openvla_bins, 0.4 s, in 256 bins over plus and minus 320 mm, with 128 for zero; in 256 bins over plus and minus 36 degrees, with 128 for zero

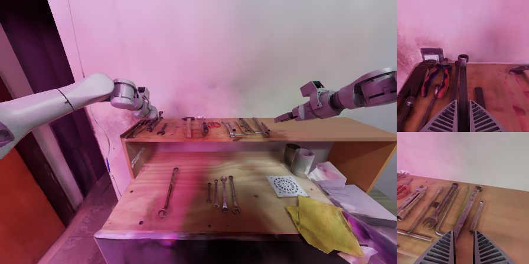R 386 -58 687, -21 17 96, 97 -11 23, 27. L -241 -74 802, 0 15 99, 100 -1 0, 14. Base. Camera 611, -1 -91 -41

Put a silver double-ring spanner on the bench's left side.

128 128 128 128 128 128 58 139 131 120 126 156 120 0 128 128 128
